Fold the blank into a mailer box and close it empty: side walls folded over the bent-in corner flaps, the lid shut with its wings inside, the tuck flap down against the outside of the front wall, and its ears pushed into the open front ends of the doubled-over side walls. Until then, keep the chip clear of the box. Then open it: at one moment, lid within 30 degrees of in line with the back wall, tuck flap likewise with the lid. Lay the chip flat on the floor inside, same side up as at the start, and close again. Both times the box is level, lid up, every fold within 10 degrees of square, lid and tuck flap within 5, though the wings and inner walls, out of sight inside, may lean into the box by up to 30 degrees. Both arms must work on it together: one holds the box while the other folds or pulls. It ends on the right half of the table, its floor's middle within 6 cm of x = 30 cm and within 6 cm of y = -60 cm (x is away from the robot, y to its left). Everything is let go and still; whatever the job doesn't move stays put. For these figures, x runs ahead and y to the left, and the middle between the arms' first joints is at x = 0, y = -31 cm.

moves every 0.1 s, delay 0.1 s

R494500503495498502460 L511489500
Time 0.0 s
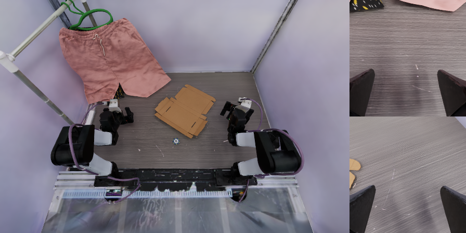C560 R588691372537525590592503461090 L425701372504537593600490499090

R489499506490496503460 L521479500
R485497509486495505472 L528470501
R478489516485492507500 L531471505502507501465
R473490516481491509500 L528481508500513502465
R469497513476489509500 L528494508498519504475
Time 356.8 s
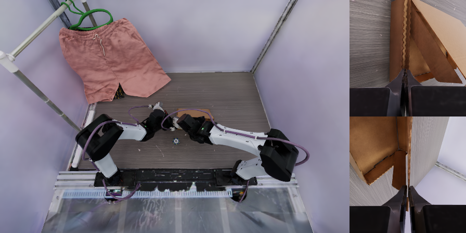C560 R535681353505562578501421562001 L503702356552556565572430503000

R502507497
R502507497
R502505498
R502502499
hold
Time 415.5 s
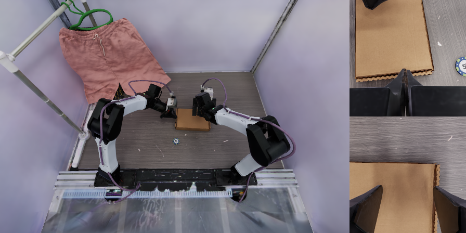C560 R539696375505570572600498495069 L500697358588545484483499401000

R490506520497499499500 L482502480503504496500
R491506519497500499500 L494504487504503496500
R491506519497500499500 L501507491504502497500
R495508511496500499500 L501504495504501497500
R500508502496500498500 L503504495503501497500
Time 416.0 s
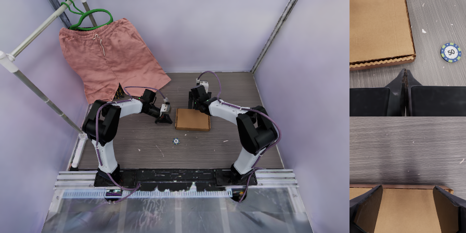C560 R534696384504569572600500495069 L496700353588543483481500402000

R503508497496500498500 L504506493502502498500
R503506495497500498500 L504508490
R503506496497500498500 L503509489
R503506496497500498500 L502511489
R502506496497500499500 L501512490498501500500
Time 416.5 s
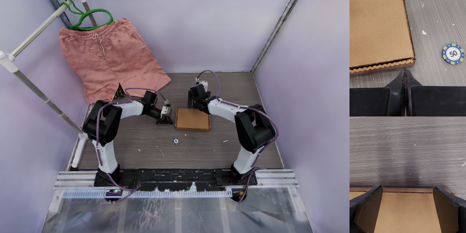C560 R534696385504570571600499495069 L497702352589543482479503402000

R502505496 L501510492
R502504497 L499509492
R501502498 L498508491497501501500
L497507491497501501500
L498507492497501501500
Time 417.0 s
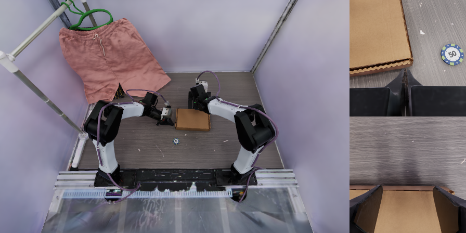C560 R535698384505572570600498495069 L498703351589543482478503402000

L498507492497500501500
L498507492497500501500
L498506492497500501500
L498505493
L498504495
L499502498
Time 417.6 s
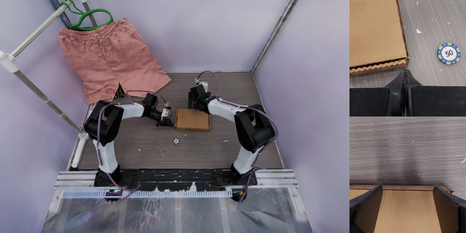C560 R535698384505572569600498495069 L497704350588543480478501402000

hold
hold
hold
R498504499501501500500 L501502501
R497507498501502500500 L502504501501500499500
R495511495 L502506500
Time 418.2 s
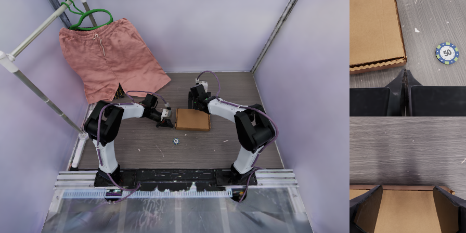C560 R535698384505572569600498495069 L497705349588543480478500402000

R495513494501503500500 L502507499
R496511494501503500500 L502505499
R497511494 L502505500
R499511495 L502506499
R500511495 L502506499
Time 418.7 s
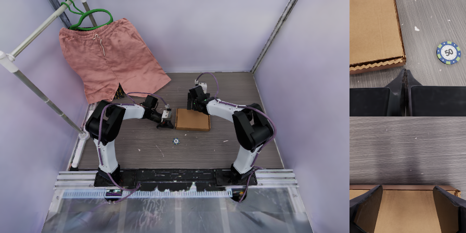C560 R533700383505572569600500494069 L498707349588543481478500402000

R500512495 L503505499
R500511495 L503503500
R500511496 L504502501
R500511496 L502502501
R500511496 L501502500
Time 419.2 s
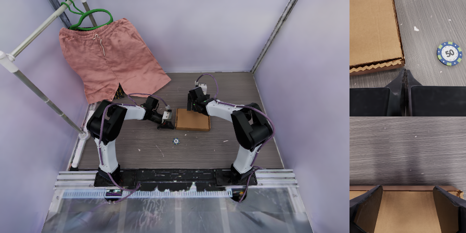C560 R534702383505572569600500494069 L499708348588542480478500402000

R500510495501501498500
R500508495
R500506495
R500506495
R501506495
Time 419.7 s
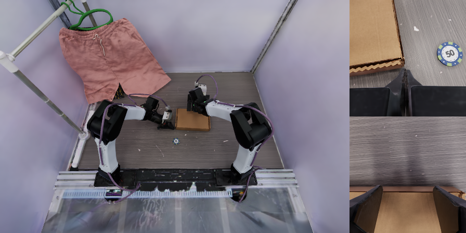C560 R534703383505572569600499493069 L499709348589542480478500402000

R501505496
R501505495
R501505495
R501505495
R501505495
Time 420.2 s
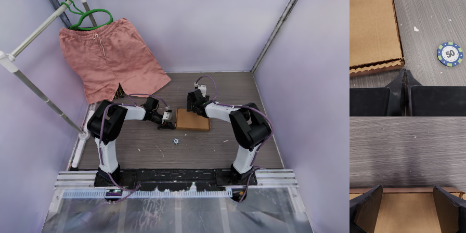C560 R534704383507570571600498492069 L499709348589542480478501402000

R501504495497499500500
R501504495497499500500
R501504495497499500500
R501504495
R500504495
R501504495
R501504496
R501504496
R501504496
R501503496
R500503497
R501503497
R501502498
R501502498
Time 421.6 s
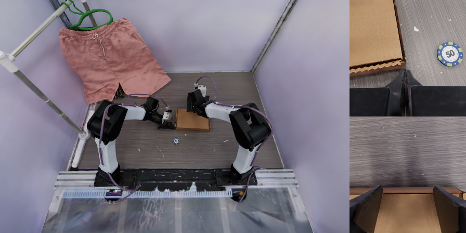C560 R534704383507570571600498492069 L499709348589542480478501402000

R501502498499500499500 L500500501
R501503498499500498500
R501503498 L502500501
R501504498499500497500 L503500501
R501504498499500497500 L504500501
R501504498499500497500 L504500502
R501504498499500497500 L504500502
R501504498499500497500 L504500502
R501503498499500497500 L503500503
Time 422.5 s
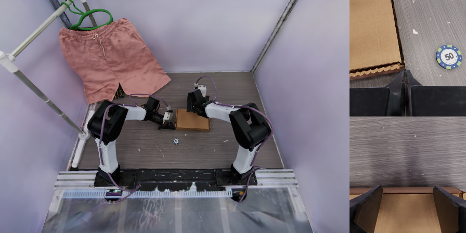C560 R534704383507570571600498492069 L500708347588542480478500403000

R501504498499500497500 L502501503
R501504498499500497500 L501501502
R501504498499500497500 L501500500
R501504498499500497500 L500500499
R501504498499500497500 L500500497
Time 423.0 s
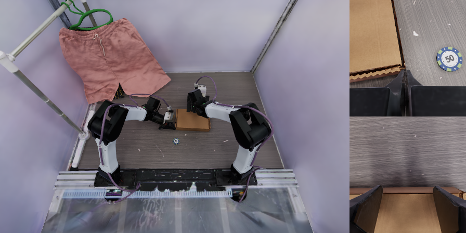C560 R534704383507570571600498492069 L501709347588542480478500403000

R501504498499500497500 L500498497
R500504498499500497500 L501496498
R501504498499500497500 L501494499
R501504498499500497500 L501491500
R500504498499500497500 L501489500
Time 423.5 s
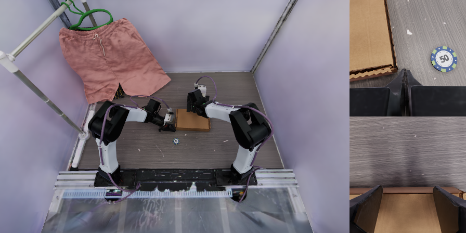C560 R534704383507570571600498492069 L500710345588542479478498403000

R500504498499500497500 L501488499
R501504498499500497500 L501488500
R500504498499500497500 L501489502
R500504498499500497500 L501489504503500499500
R500504498499500497500 L501489505503500499500
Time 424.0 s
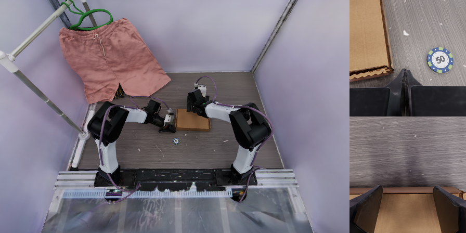C560 R534704383507570571600498492069 L500710343588543478478497403000

R500504498 L501489505503500499500
R500504498 L501489504503500499500
R500504498 L501491504
R500504498 L501495503
R500504498 L500499503
R500504498 L501500502
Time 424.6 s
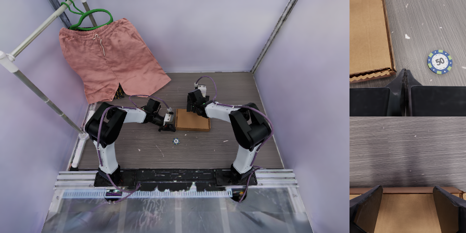C560 R534704383507570571600498492069 L500707344588542479478499403000

R500504498 L501500503
R500504498499500497500 L501500503
R500504498 L500501502
R500504498 L500502500
R500504498 L500502500
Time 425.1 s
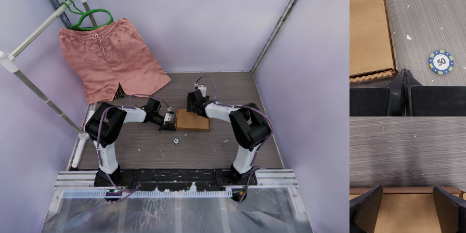C560 R534704383507570571600498492069 L501707345588542480477500403000

R500504498 L500502500
R500504498 L500502500
R500504498 L500502500
R500504498 L500502500
R500504498 L500502500
R500504498 L500502500
R500504498 L500502500
R500504498
R500504498
R500504498
R500504498
R500504498
R500504498
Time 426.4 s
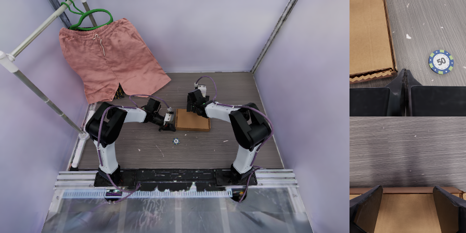C560 R534704383507570571600498492069 L501707344588542479477500403000

R500504498
R500504498 L497501501
R500504498 L495502501
R500504498 L493502502
R500504498 L492503502
R500504498 L492503504
R500504498 L494503506
R500504498 L497502506
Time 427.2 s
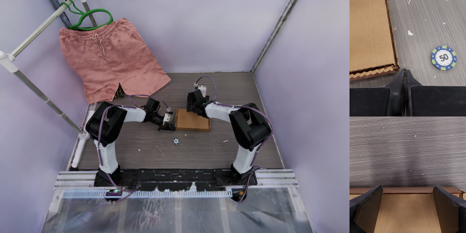C560 R534704383507570571600498492069 L499708346588543480477502403000

R500504498 L498502506
R500504498 L497501503
R500504498 L497500501
R500504498 L498499498
R500504498 L500498498
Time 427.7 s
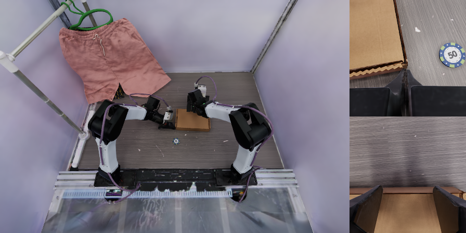C560 R534704383507570571600498492069 L500709349588543480477502403000

R500504498 L501498498
R500504498 L502498497
R500504498 L503499496497500499500
R500504498 L504499497497499499500
R500504498 L503499497497499499500
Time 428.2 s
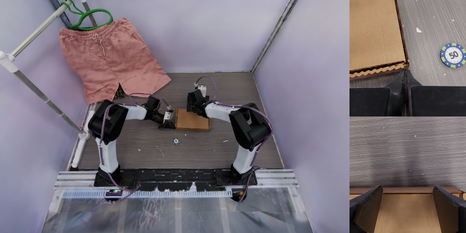C560 R534704383507570571600498492069 L500709349588543481478502403000

R500504498 L502499497
R500504498 L502500497
R500504498 L502500497
R500504498 L502500497
R500503498 L502500497
